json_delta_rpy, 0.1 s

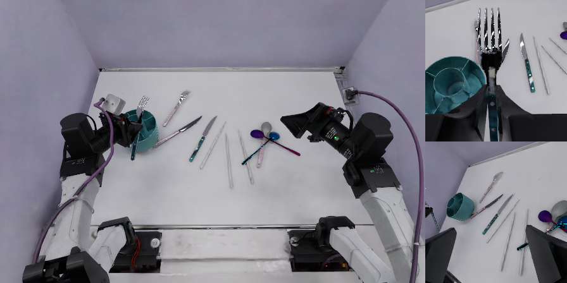R 284 -193 287, 84 52 -16, 34 -73 -60, 90. L 314 268 220, 82 -50 -27, -49 -86 10, 12. Camera -110 43 857, 50 -1 -87, -1 -100 0

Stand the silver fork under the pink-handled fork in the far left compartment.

{"left": {"position": {"x": 11.7, "y": 6.4, "z": 1.3}, "rotation": {"roll": -0.9, "pitch": 0.1, "yaw": 0.1}, "grip": 0.00}}
